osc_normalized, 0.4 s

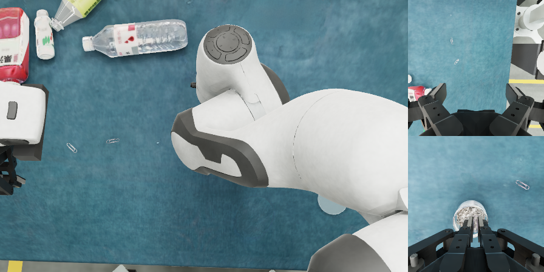R 476 -42 63, -2 1 -100, -100 3 2, 7. L 333 253 306, -1 -1 -100, -100 -3 1, 85. Camera 169 -29 1013, 27 1 -96, 5 -100 0

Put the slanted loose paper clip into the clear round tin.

[0.001, 0.002, 0.003, 0.002, -0.003, -0.002, 1.00, 0.000, 0.000, 0.000, 0.000, 0.000, 0.000, -1.00]
